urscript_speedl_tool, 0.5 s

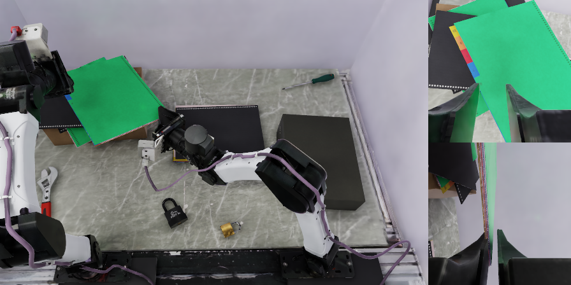R -136 766 571, -77 -1 64, 11 -99 11, 8. L -364 635 565, -5 51 86, 98 -13 13, 31. Camera 971, 2 85 52, 100 -2 0

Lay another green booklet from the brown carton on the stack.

speedl(in_tool([0.005, 0.011, -0.101, -0.03, 0.06, 0.30]), a=5) # right
rq_move(255) # right
speedl(in_tool([-0.038, -0.004, -0.021, -0.26, -0.26, -0.38]), a=5) # left
rq_move(144) # left
